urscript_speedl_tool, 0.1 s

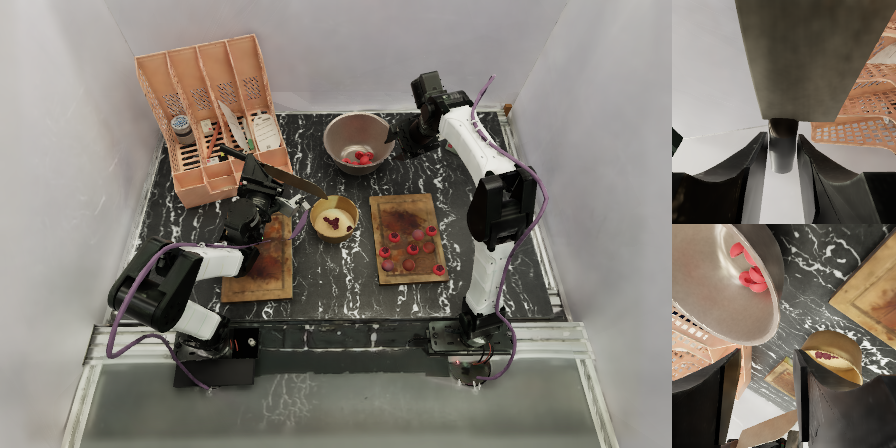R 149 790 659, -18 91 38, 39 42 -82, 42. L -206 742 575, 12 -4 99, -31 95 8, 22. Camera 971, -1 88 48, 100 1 0

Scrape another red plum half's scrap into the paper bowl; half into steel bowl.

speedl(in_tool([0.030, 0.121, -0.037, -0.16, 0.01, -0.04]), a=5) # right
rq_move(136) # right
speedl(in_tool([0.000, 0.000, 0.000, 0.00, 0.00, 0.00]), a=5) # left
rq_move(255) # left
